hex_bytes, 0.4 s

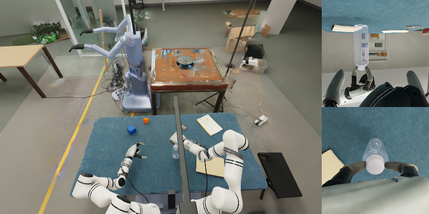R 88 1042 554, 1 100 -1, -72 1 70, 33, tips 5 98 123, -4 129 139, -16 84 83, -30 82 72, -46 85 63. L -153 1100 543, 93 24 26, -27 0 96, 94, tips 26 68 142, 31 150 143, 36 81 84, 45 81 68, 59 83 57. Camera 1236, -2 74 67, 100 3 0

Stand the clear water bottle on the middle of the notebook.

6D85FA7FC7FD801800FFF800800800800800800800800800800800800800800800800800800800800800000800800800800800800800800800800800800800800800
